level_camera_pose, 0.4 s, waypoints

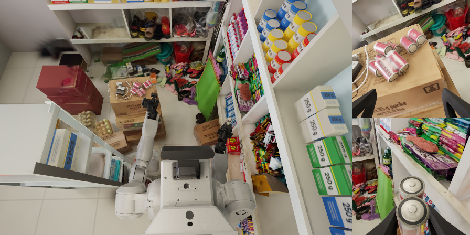R 390 1220 473, 41 19 89, 91 -6 -41, 33. L -195 1257 699, -20 45 87, 92 40 1, 76. Camera 1358, 1 92 39, 100 -1 0
R597805368541519589591494459033 L451814425480545587592540501076

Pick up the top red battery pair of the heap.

R620805364567531568571501430019 L445821433453549574588518544084
